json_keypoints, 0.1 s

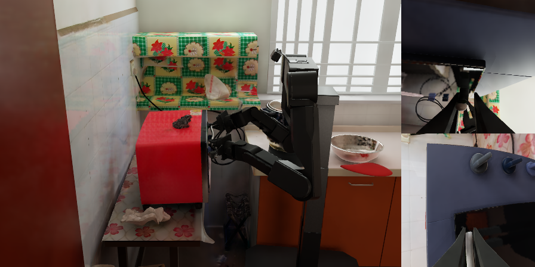R 376 -161 302, 83 -40 -39, -41 3 -91, 10. L 357 63 298, 81 -58 -6, 9 3 99, 19. Camera 172 1714 949, 13 -93 -34, -99 -14 0
{"right": {"points": [277.3, -112.9, 348.9, 382.6, -161.9, 315.4, 370.3, -160.9, 288.3]}, "left": {"points": [258.9, 131.8, 304.5, 358.5, 63.2, 316.7, 354.8, 61.9, 278.4]}}

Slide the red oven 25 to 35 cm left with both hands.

{"right": {"points": [277.3, -113.0, 348.9, 380.7, -161.7, 311.0, 372.4, -161.1, 292.8]}, "left": {"points": [256.1, 127.4, 299.7, 354.7, 58.3, 302.0, 352.7, 57.6, 282.1]}}
